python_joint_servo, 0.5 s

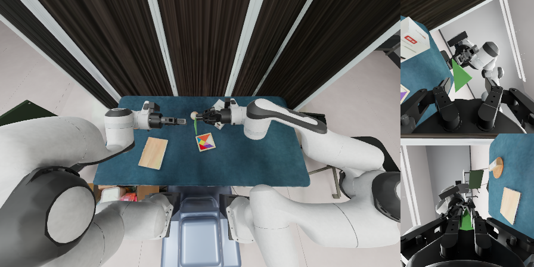R joints -83 69 94 -147 29 151 -62, 438 15 320, -2 99 -12, -6 -12 -99, 17. L joints -1 -6 15 -147 -76 85 31, 397 88 341, 0 -100 -5, -40 -4 91, 68. Camera 104 2 879, 40 1 -92, 3 -100 0
right.servo_j([-1.446, 1.202, 1.635, -2.569, 0.513, 2.634, -1.080])
right.gripper.move(0.017)
left.servo_j([-0.022, -0.110, 0.270, -2.570, -1.331, 1.481, 0.537])
left.gripper.move(0.068)

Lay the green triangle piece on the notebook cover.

right.servo_j([-1.430, 1.288, 1.591, -2.495, 0.487, 2.520, -1.144])
right.gripper.move(0.000)
left.servo_j([-0.040, -0.129, 0.251, -2.616, -1.435, 1.514, 0.528])
